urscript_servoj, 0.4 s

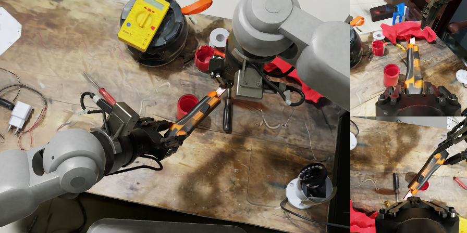R joints 14 48 -52 101 -15 30 -81, 449 -99 240, 4 11 -99, 3 99 11, 0. L joints 33 -42 32 -124 -80 40 -32, 370 -16 181, 39 -55 -74, -64 -74 21, 37. Camera 119 -22 1116, 29 2 -96, 5 -100 0
servoj([0.2386, 0.8376, -0.9075, 1.7612, -0.2606, 0.5306, -1.4165]) # right
rq_move(255) # right
servoj([0.5845, -0.7325, 0.5624, -2.1713, -1.3904, 0.7003, -0.5580]) # left
rq_move(148) # left

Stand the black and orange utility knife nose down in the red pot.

servoj([0.3112, 0.8458, -1.0241, 1.7365, -0.2524, 0.5245, -1.3427]) # right
servoj([0.4971, -0.7424, 0.6439, -2.1779, -1.4720, 0.6417, -0.6322]) # left
rq_move(255) # left
